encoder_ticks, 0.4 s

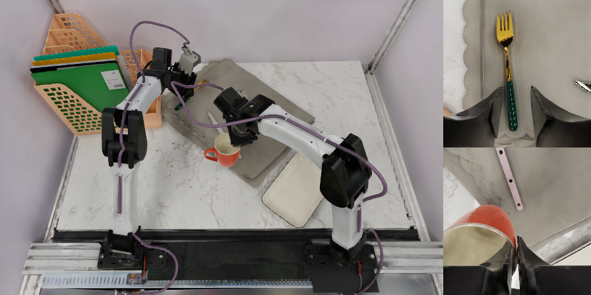R joints 44 112 99 -56 14 30, 321 -14 124, 41 10 -91, 22 -98 -1, 6. L joints -8 137 116 -28 24 27, 583 167 71, 54 -49 -69, -68 -73 -2, 34. Camera -161 20 950, 49 2 -87, 0 -100 -2
2550,3328,3175,1415,2204,2390,6,1952,3606,3372,1734,2317,2352,34

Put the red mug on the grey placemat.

2458,3271,3149,1406,2216,2428,0,1952,3606,3372,1734,2317,2352,35
